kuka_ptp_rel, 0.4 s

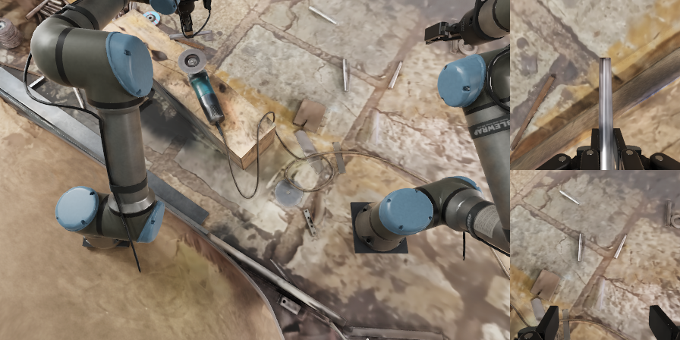R joints -73 -53 -111 -79 83 15, 367 -488 551, 48 0 -88, 0 -100 0, 88. L joints -98 -124 -78 -67 91 69, 677 206 223, -1 0 -100, -97 -22 1, 16. Camera -222 -30 1213, 36 0 -93, 1 -100 1

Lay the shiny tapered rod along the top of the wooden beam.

L: PTP_REL {A1 1.05, A2 1.44, A3 -3.11, A4 1.74, A5 -0.11, A6 -14.11}
L: GRIP(0.0)
